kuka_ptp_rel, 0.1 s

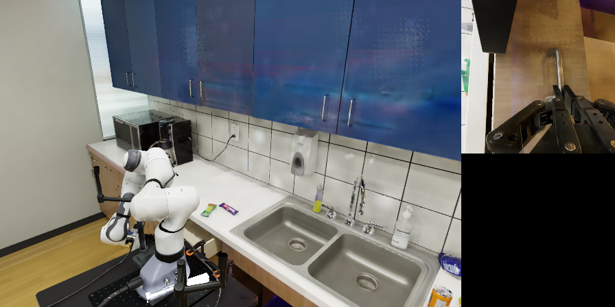R joints 67 69 25 -107 -73 86 77, 172 339 65, 79 -51 -34, -39 1 -92, 8. Camera -471 -833 1081, 65 67 -35, 72 -70 0

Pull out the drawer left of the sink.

PTP_REL {A1 0.08, A2 0.02, A3 -0.08, A4 0.11, A5 0.14, A6 -0.02, A7 0.06}
GRIP(0.2)
